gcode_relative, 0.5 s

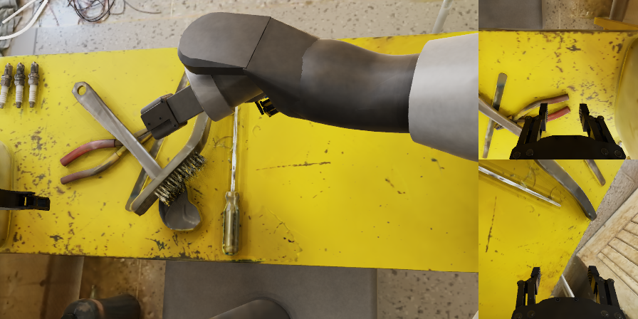R 391 -69 167, 30 12 -95, 84 44 32, 63. L 217 304 116, 1 0 -100, 0 100 0, 41. Camera 156 -206 843, 18 23 -96, 4 -97 -22

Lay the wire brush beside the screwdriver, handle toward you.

T1 G91 G1 X-21.0 Y47.8 Z-25.2 A-2.8 B8.0 C18.8 S55.5
T2 G91 G1 X-0.2 Y-0.3 Z-0.1 A0.0 B0.0 C0.0 S42.6
